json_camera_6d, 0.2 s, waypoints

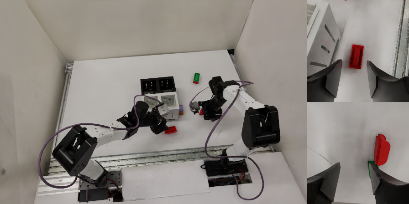R 303 73 1000, -23 56 79, -21 -82 52, 53. L 59 108 948, 86 0 51, 34 75 -57, 47. Camera 966, -2 -53 -85
{"right": {"position": [0.303, 0.073, 1.000], "rotation": [-0.949, 0.050, -0.311, -0.215, -0.825, 0.523], "gripper": 0.053}, "left": {"position": [0.059, 0.108, 0.948], "rotation": [0.382, -0.662, -0.645, 0.340, 0.750, -0.568], "gripper": 0.047}}

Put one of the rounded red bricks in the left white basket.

{"right": {"position": [0.302, 0.073, 0.999], "rotation": [-0.951, 0.041, -0.308, -0.208, -0.821, 0.531], "gripper": 0.054}, "left": {"position": [0.067, 0.125, 0.966], "rotation": [0.337, -0.586, -0.737, 0.235, 0.810, -0.537], "gripper": 0.049}}
